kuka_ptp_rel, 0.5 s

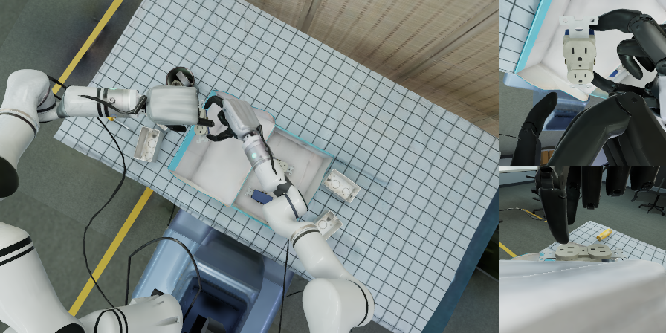R joints 101 -102 8 -49 -55 25 39, 444 228 192, -47 81 -34, 85 52 8, 66, tips -23 84 129, -37 137 142, -31 78 85, -43 79 67, -60 77 59. L joints -55 -58 16 -53 118 83 -42, 413 241 240, -25 -40 -88, 52 -82 23, 57, tips 13 86 129, 30 132 147, 30 81 88, 41 81 70, 55 84 57. Camera 346 61 905, 6 3 -100, 45 -90 0

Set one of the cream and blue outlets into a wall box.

R: PTP_REL {A1 0.02, A2 -0.01, A3 0.00, A4 -0.02, A5 0.11, A6 -0.01, A7 -0.07}
R: GRIP(19.7)
L: PTP_REL {A1 1.83, A2 -6.22, A3 -0.47, A4 5.33, A5 -0.58, A6 -0.25, A7 1.10}
L: GRIP(54.0)
